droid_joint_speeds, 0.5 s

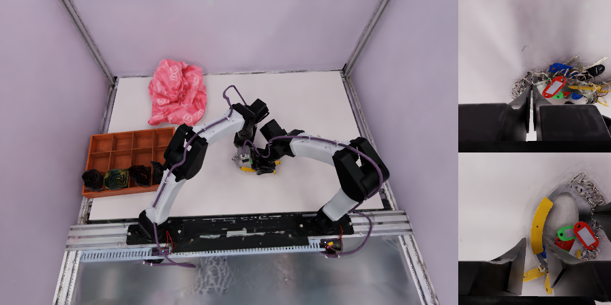R joints 33 94 51 -29 -31 -57, 227 -80 26, -6 58 -81, 99 10 0, 32. L joints -46 132 110 -57 -3 -28, 316 -35 29, 17 -10 -98, -30 -95 5, 4. Camera -177 47 947, 47 -2 -89, -5 -100 0

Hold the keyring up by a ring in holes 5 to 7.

[0.00, 0.00, 0.00, 0.00, 0.00, 0.00, 0.64, 0.13, -0.20, -0.30, 0.27, 0.33, 0.01, 1.00]
